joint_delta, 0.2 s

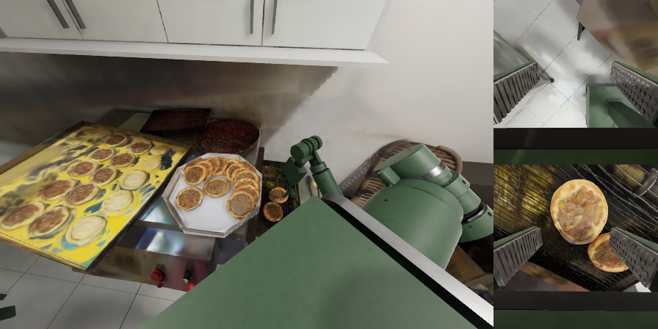R joints 113 -85 92 105 12 -115 -73, 423 -491 76, 21 11 -97, -95 26 -18, 83. L joints -119 -82 109 -140 -22 147 -36, 446 430 268, 30 -2 -95, -1 -100 2, 85. Torso joints 337. Base. Head -36 45. Camera 99 -35 792, 57 -42 -71, -59 -81 0

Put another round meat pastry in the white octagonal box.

R497499492500491504502502 B500500500
